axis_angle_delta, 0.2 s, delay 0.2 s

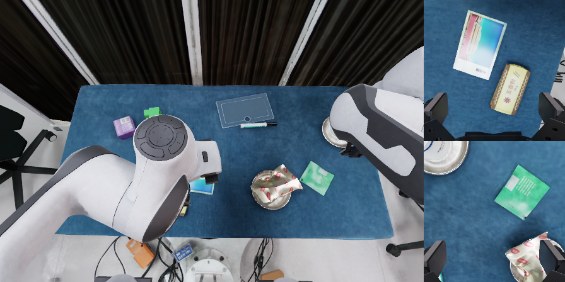R 450 -378 237, 1 0 -100, -100 -1 -1, 85. L 324 57 243, 5 3 -100, -98 -19 -6, 85. Camera 185 -20 861, 37 0 -93, 2 -100 0

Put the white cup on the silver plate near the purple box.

right position: 5.3 -5.3 -3.8; rotation: 0.11 0.30 0.95 0.7
left position: 0.5 -8.1 -3.2; rotation: -0.18 -0.01 0.98 5.3
